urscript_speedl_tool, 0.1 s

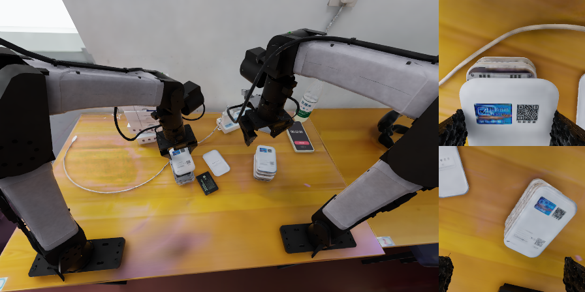R 141 389 345, 1 100 -1, 93 0 38, 85. L -102 484 347, 2 100 2, 92 -3 38, 63. Camera 553, 4 78 62, 100 -6 0

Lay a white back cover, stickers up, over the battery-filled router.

speedl(in_tool([0.000, 0.000, 0.000, 0.00, 0.00, 0.00]), a=5) # right
rq_move(22) # right
speedl(in_tool([0.000, 0.000, 0.000, 0.01, -0.04, 0.01]), a=5) # left
rq_move(102) # left
